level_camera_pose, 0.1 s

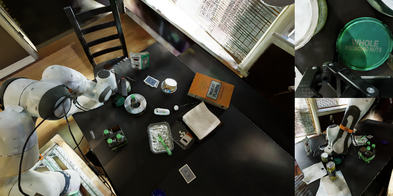R -243 1054 507, 0 100 0, 14 0 -99, 83. Camera 1065, -1 89 45, 100 1 0
R439764377500600500514500401083

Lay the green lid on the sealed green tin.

R438747378500600500514500401075
